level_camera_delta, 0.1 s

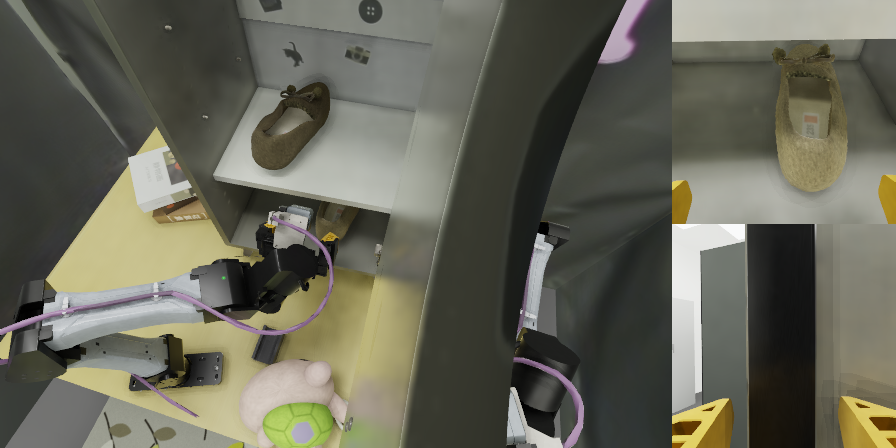R 55 405 -1, -90 -42 -10, -10 -1 99, 49. L -64 628 348, 27 40 88, 96 -3 -28, 92. Camera 889, 0 86 50, 100 0 0

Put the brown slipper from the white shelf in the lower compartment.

R500500500500500500501 L467455500499510505501
